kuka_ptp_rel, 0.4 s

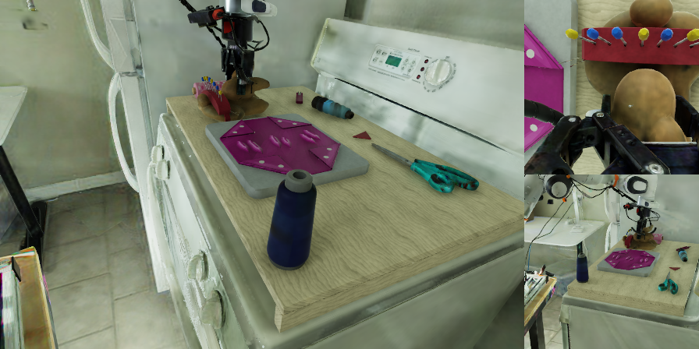R joints 12 34 19 -73 -13 97 38, 621 276 123, -11 -12 -99, 14 98 -13, 63. Camera 217 -372 348, 52 67 -53, 81 -59 5

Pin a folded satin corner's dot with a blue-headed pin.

PTP_REL {A1 0.27, A2 0.14, A3 -0.15, A4 0.33, A5 -0.28, A6 -0.42, A7 0.31}
GRIP(79.8)
